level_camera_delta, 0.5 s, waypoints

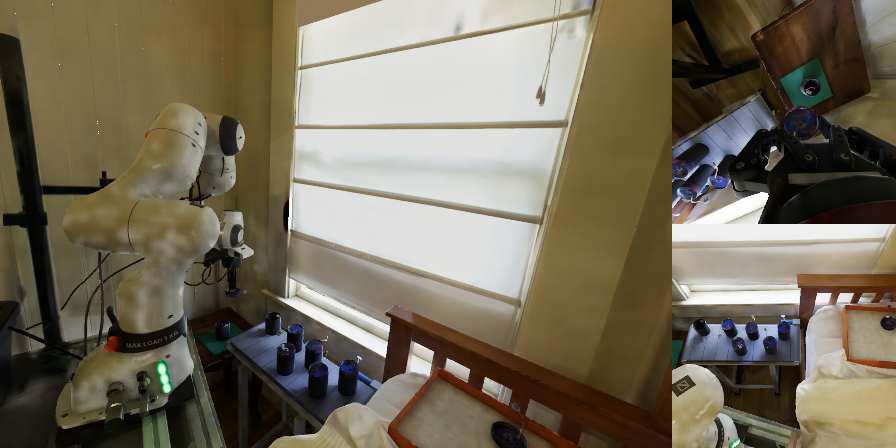R -396 561 1054, -1 100 1, -36 -1 93, 60. Camera 556, 2 22 97, 100 -7 0

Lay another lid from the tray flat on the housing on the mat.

R433616554499502499460
